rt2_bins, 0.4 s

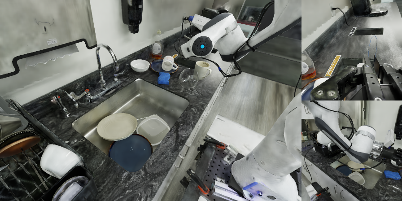R 467 -394 275, 32 -92 -24, -94 -28 -18, 13. Camera 214 455 542, 41 -64 -66, -81 -59 7

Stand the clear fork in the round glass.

0 140 135 107 144 174 145 255
